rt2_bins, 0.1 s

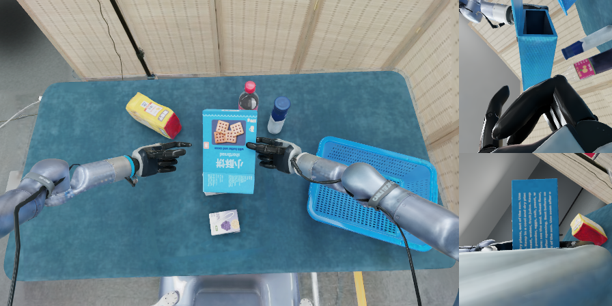R 503 -71 221, 40 89 22, 54 -4 -84, 53, tips -14 90 122, -28 133 141, -30 78 91, -45 81 82, -56 79 62. L 493 103 208, 33 -92 23, 54 -2 -84, 81, tips 13 79 133, 28 146 141, 27 78 85, 41 83 72, 58 79 64. Camera 235 -29 875, 35 2 -94, 1 -100 -2

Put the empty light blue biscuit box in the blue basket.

0 123 122 135 118 124 137 240 128 128 128 128 128 128 128 128 128 128 128 128 128 128 128 127 136 137 126 130 127 37 128 128 128 128 128 128 128 128 128 128 128 128 128 128 128
